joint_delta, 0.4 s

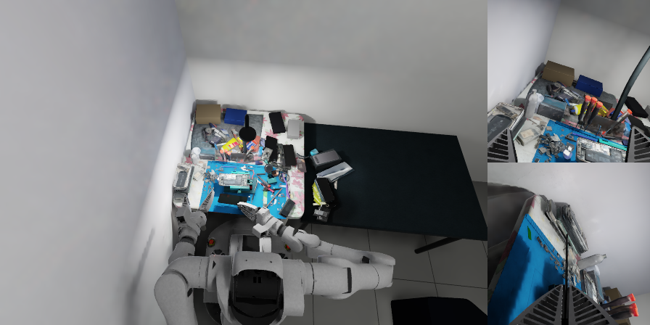R joints -56 -64 -76 -122 -30 -6 -16, 379 66 90, 55 79 -26, 47 -4 88, 3. L joints 141 -16 -9 -168 -18 32 -11, 360 249 250, 94 -3 -35, 9 -94 32, 119. Camera -100 38 1399, 48 2 -87, 5 -100 1

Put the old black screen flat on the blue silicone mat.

R476556493598440524444497 L500500500500500500500499
